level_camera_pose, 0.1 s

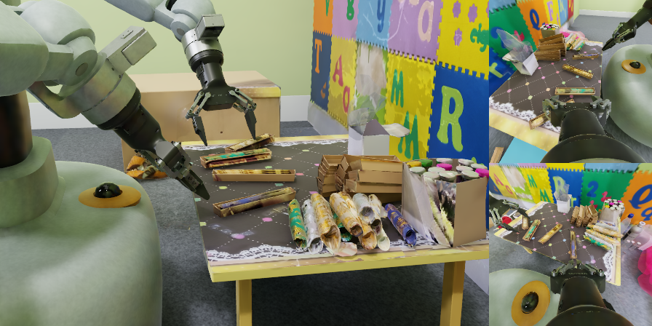R -61 290 762, 55 77 34, 53 0 -85, 9. L -27 297 1059, 28 77 -58, -91 1 -42, 101. Camera 332, 0 30 95, 100 0 0
R485572441555577534553500415009 L493574515528577442409501458101

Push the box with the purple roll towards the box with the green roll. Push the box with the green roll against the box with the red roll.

R485575441555577534553500415009 L493578514528576442410501457102
